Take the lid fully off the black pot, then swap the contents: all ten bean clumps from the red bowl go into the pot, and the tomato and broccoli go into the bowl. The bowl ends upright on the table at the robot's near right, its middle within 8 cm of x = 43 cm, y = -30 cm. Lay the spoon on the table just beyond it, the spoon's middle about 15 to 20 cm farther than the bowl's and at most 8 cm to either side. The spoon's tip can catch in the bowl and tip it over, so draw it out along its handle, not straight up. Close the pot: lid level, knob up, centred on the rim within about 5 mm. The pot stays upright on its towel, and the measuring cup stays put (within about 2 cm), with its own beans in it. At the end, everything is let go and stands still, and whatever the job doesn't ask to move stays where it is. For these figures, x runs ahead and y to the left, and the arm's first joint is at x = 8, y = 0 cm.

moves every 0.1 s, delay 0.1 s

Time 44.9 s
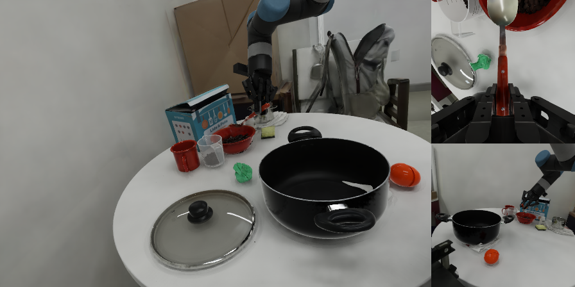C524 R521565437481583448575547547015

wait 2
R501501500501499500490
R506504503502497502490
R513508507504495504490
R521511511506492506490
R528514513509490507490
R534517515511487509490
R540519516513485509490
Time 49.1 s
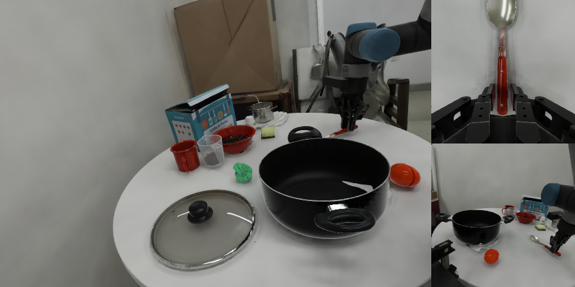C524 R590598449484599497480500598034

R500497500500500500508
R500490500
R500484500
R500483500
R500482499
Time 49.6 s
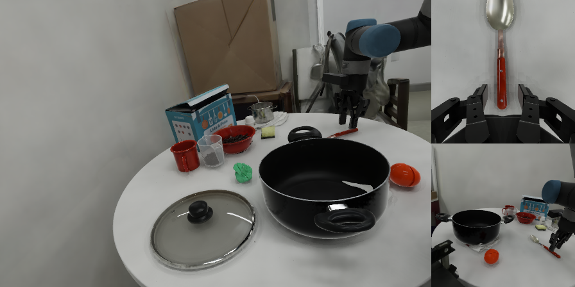C524 R590595449484599497480500598042

R500488499
R500494499
hold
hold
R490499502501498499500
R462497508505495497500
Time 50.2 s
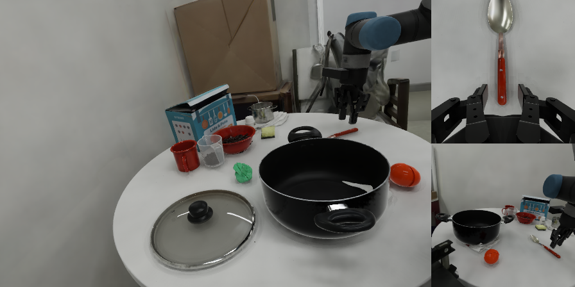C524 R590591449484599497480500598042

R422494514511491496500
R384490514517487496500
R358486506520485498500
R347483492521485500500
R400489490513491501500
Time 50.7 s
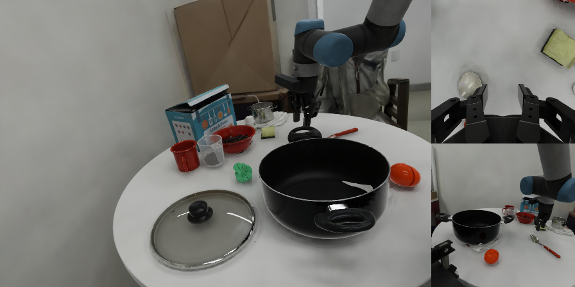C524 R540586453488597519462478590042

R411489483512491502500
R421489480510492503500
R417488477511492503500
R461495488505497502500
R490500497
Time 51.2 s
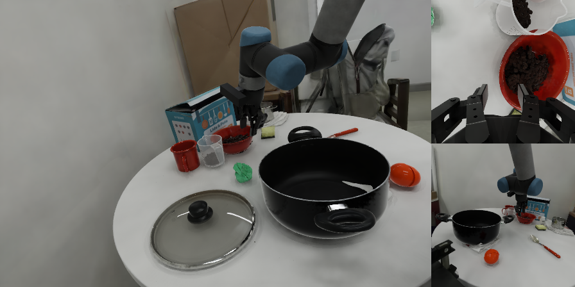C524 R507580445482593532453463580042

R499502500
R499502500
R499502500
R499502500
hold
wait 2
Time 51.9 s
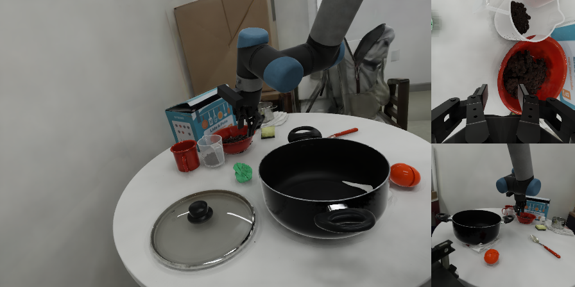C524 R507581445481593532453463580042

hold
R499506501500500500494
R498512503500500500494
R497516504500500500494
R497516504
R497516503
R498516504
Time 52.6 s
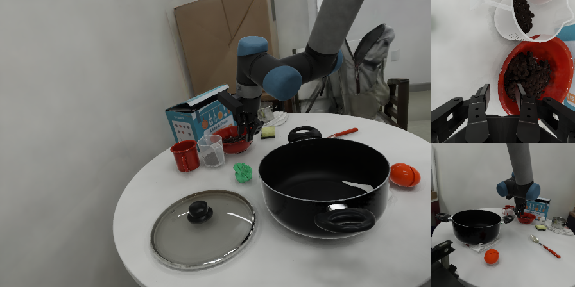C524 R506586446481593532453463580036

R497516504
R498514504
R498511503
R499507502
R500503501500500500464
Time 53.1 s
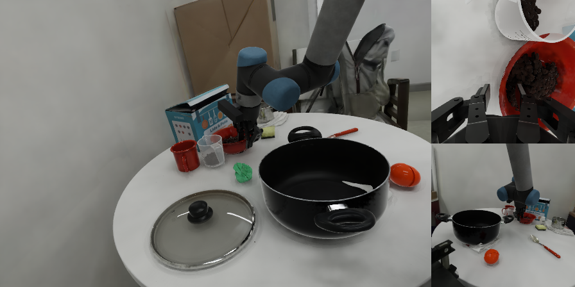C524 R505593448481593532453463580036

R501501500500500500464
R501499500500500499464
R501498500500500499478
R501498500500500500492
R501498499
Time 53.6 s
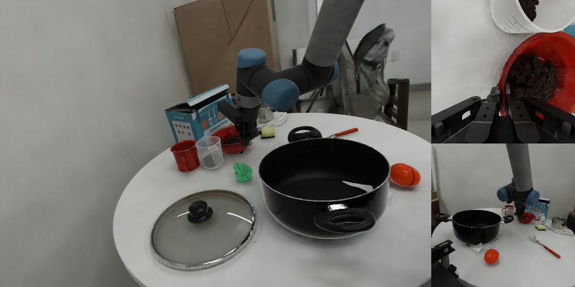C524 R505593448482593532453463580004

R501498499
R501498499
R503492500
R504486500
R505482501
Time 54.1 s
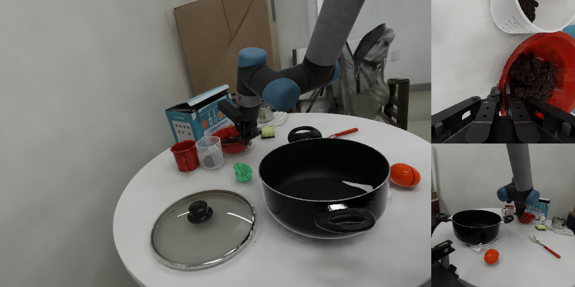C524 R505592448481593532453463580004

R505482501
R505482501
R505482501
R505482501
R505481502
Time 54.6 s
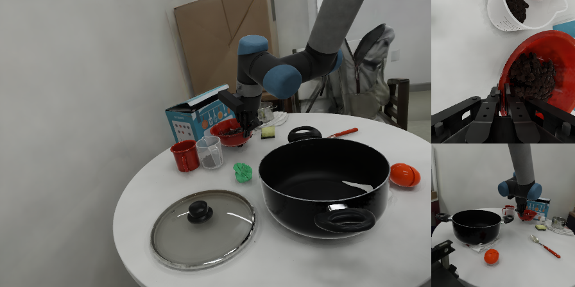C524 R507585448481593532453463580004

R504485501
R504486501
R505486500
R505482501
R505481501
